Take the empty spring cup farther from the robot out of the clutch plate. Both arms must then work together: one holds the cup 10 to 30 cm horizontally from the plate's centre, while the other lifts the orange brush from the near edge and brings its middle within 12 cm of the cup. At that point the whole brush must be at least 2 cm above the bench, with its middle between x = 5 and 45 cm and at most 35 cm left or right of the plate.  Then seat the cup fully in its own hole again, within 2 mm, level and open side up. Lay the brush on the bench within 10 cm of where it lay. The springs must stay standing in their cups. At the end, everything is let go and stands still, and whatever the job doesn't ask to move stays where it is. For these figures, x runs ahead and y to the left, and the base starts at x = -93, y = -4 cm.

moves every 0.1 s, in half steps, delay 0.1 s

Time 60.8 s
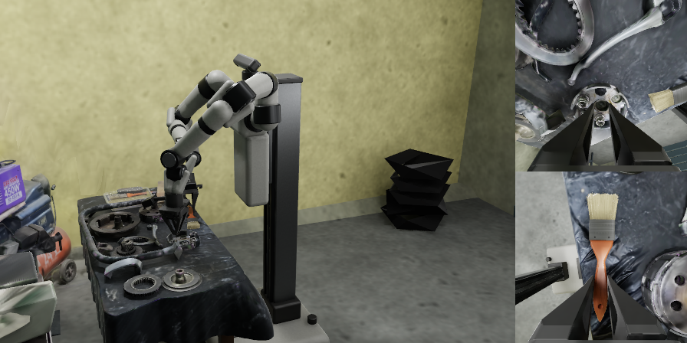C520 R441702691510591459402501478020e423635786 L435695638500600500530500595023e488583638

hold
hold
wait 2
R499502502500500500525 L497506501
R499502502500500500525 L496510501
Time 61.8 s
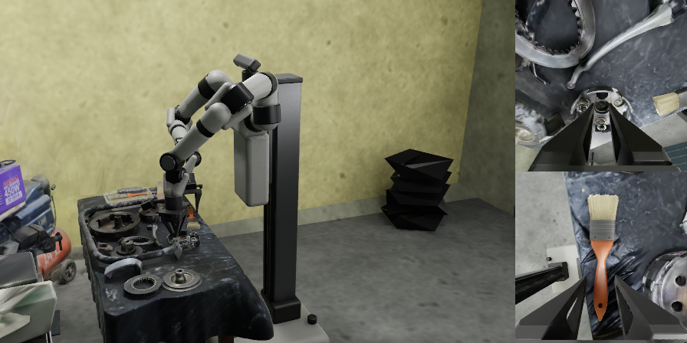C520 R441702691510591459402501478044e423635786 L435698638500600499531501595023e486584638

R500480500 L497510501
R500458500 L497510501
R500444500 L499510502
R494450500 L499508502
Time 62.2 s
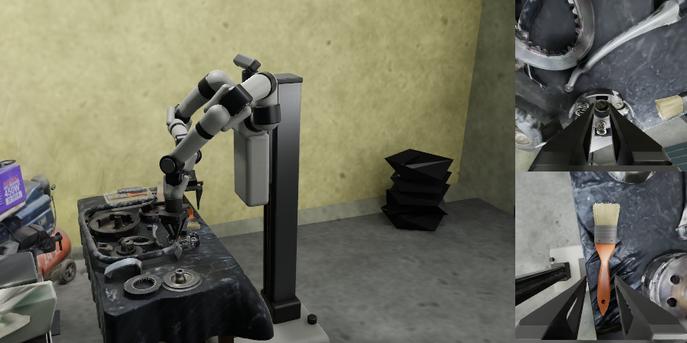C520 R442697691512590458403502477044e423634787 L434700638500600499530501595023e485585638

R497460503 L497506501
R497474503 L497504501
R497478503 L497504501
R496480505 L497504501
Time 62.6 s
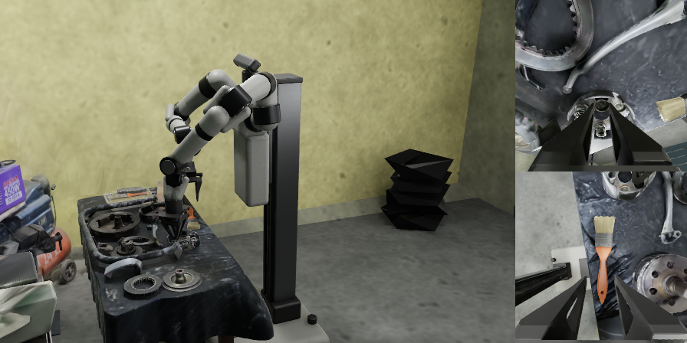C520 R442690690511590459403502478044e422632786 L434701638500600499530501595023e485586637

R497478503
R497482503e492470499 L497502501
R497482503e492464499 L498502499
R495484502 L497504501
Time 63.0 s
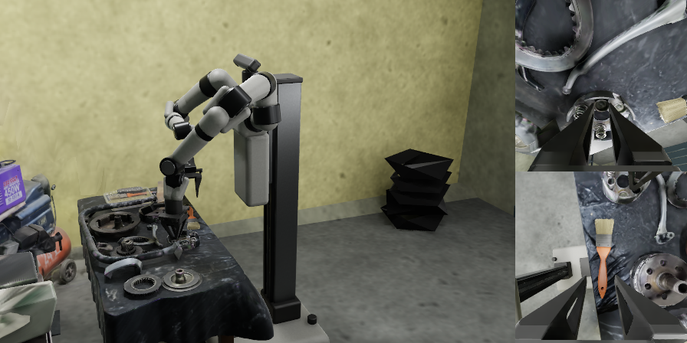C520 R442686691511590459403502477044e421629786 L434701638500600499530501595023e484586637

R493488502 L500504500
R497490501
R496494501e496480499
R497496501e498480499
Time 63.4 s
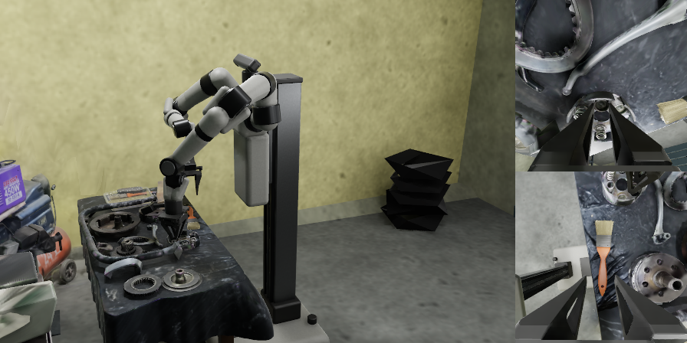C520 R442684691511590459403502477044e420626786 L434701638500600499530501595023e484587637

R497500503
R495502502
R497502501
R497502501
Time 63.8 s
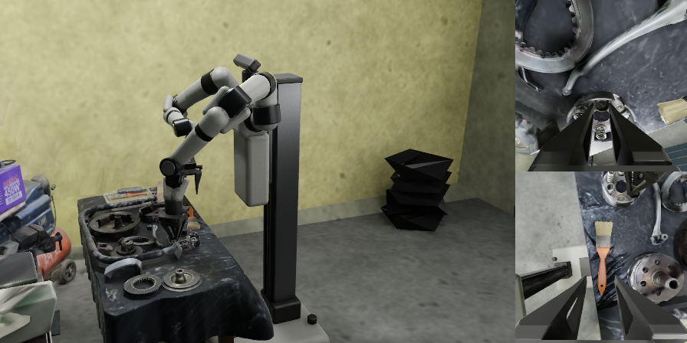C520 R442683691511590459403501477044e420624786 L434701638500600499531501595023e484587637

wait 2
L497502501
L495504502
L495504502
L495504502
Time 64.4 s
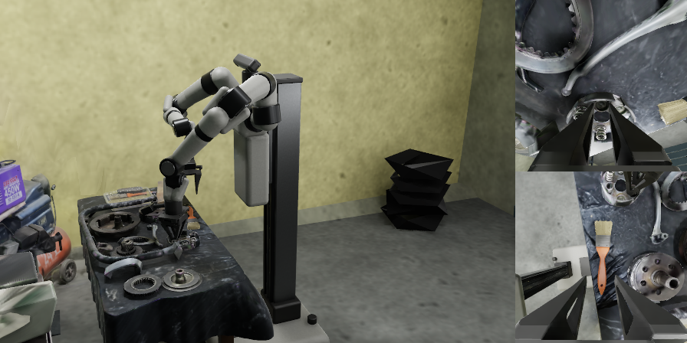C520 R442683691511591459403501478044e420624786 L434702638500600499531501595023e484587637

hold
hold
hold
hold
hold
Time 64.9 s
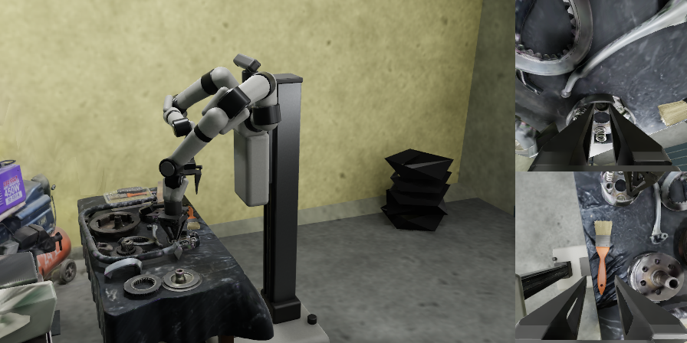C520 R442683691511591459403501478044e420624786 L434702638500600499531501595023e484587637

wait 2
L502502501
L502504501
L502506501
L502506501
L500506500
L500506500
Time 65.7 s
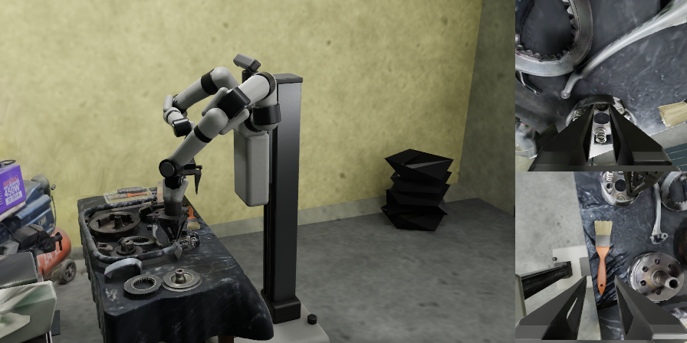C520 R442683691511591459403501478044e420624786 L433703638500600499531501595023e483588637

L500506500
L502506501
L503506499
L500500500
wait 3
L500500500500500500514
L500500500500500500508
hold
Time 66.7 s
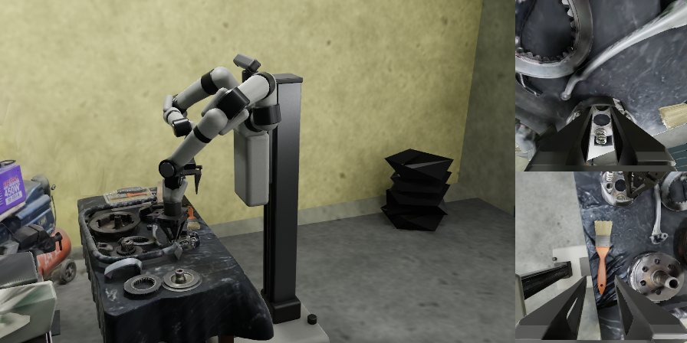C520 R442683691511591459403501478044e420624786 L433703639500600499531501595029e483588637

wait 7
L503500499
L505500498
L504498495
L503496497
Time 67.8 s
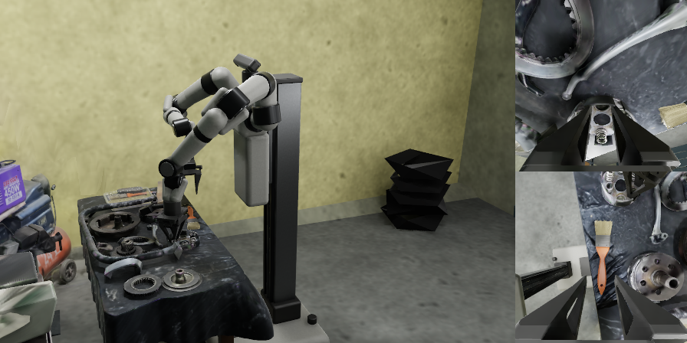C520 R442683691511591459403501478044e420624786 L433702638499600499531501595031e483587637

L505492498
L505490498
L504476499
L504464499
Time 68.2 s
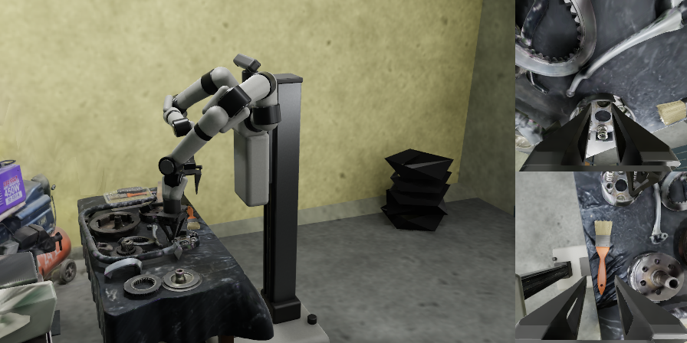C520 R442683691511591459403501478044e420624786 L433700638499600499531502595031e485586638

L509448499500500500505
L513438500502500501505
L523436500502500501518
L531436496500498500516e559470500
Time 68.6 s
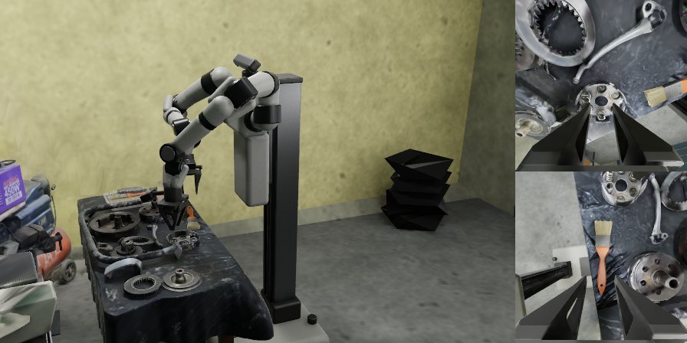C520 R442683691511591459403501478044e420624786 L434689639499600499532501595038e490580639

L523464495500498500510e539486497
L506488496
hold
hold
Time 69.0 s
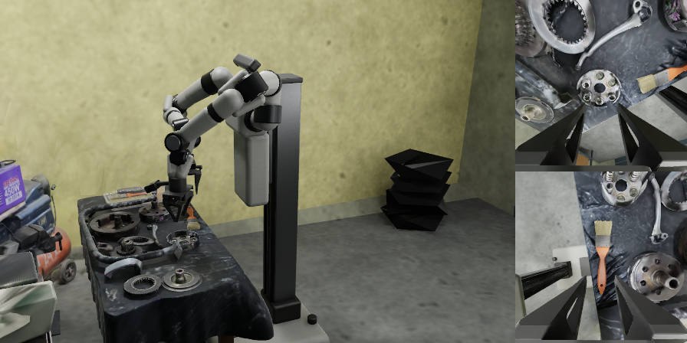C520 R442683691511591459403501478044e420624786 L438682638499600499530501595050e497576639

L501504498
L501504498
hold
hold
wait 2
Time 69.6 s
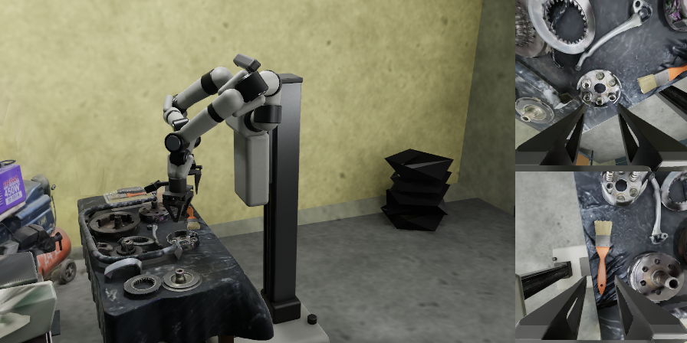C520 R442683691511591459403501478044e420624786 L438682638499600499530501595050e497576639

hold
hold
hold
hold
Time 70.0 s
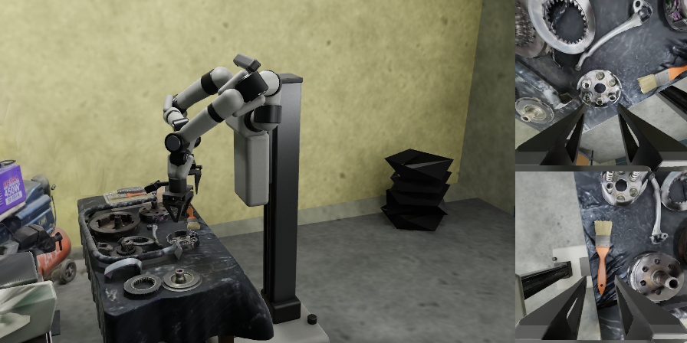C520 R442683691511591459403501478044e420624786 L438682638499600499530501595050e497576639

hold
hold
hold
hold
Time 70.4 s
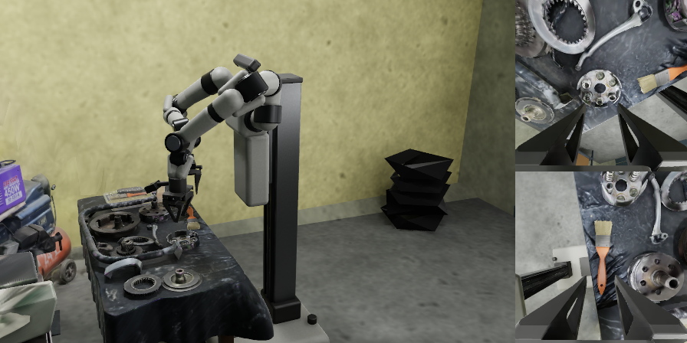C520 R442683691511591459403501478044e420624786 L438682638499600499530501595050e497576639

hold
hold
hold
hold
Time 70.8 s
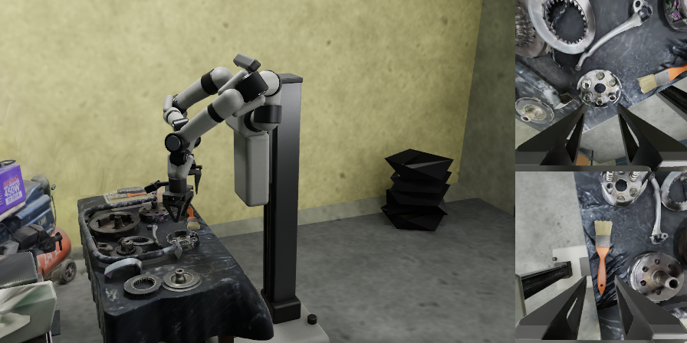C520 R442683691511591459403501478044e420624786 L438682638499600499530501595050e497576639

done
